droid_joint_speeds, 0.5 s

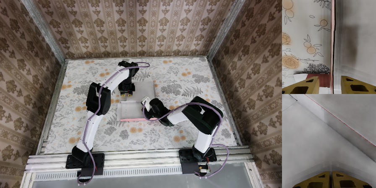R joints 43 104 33 31 1 -1, 300 -27 14, 56 52 -64, 68 -73 0, 0. L joints -30 139 124 -82 -1 -31, 384 85 50, -10 8 -99, 1 -100 -8, 18. Camera -146 25 935, 52 -3 -86, -5 -100 1

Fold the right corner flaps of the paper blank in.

[0.00, 0.00, 0.01, -0.02, 0.00, 0.00, 1.00, -0.03, -0.32, -0.46, 0.18, 0.01, -0.03, 0.80]
